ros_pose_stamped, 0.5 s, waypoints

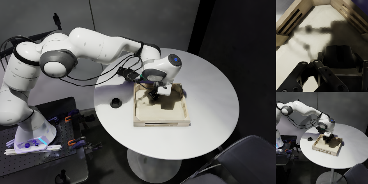R 677 -61 31, -9 26 -96, 94 35 0, 61. Camera 341 -648 837, 24 61 -75, 93 -36 0
pose: {position: {x: 0.6768, y: -0.0610, z: 0.0309}, orientation: {x: -0.564, y: -0.814, z: -0.080, w: 0.113}}
gripper: {position: 0.0608}

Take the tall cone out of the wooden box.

pose: {position: {x: 0.6769, y: -0.0613, z: 0.0950}, orientation: {x: -0.564, y: -0.814, z: -0.077, w: 0.117}}
gripper: {position: 0.0211}
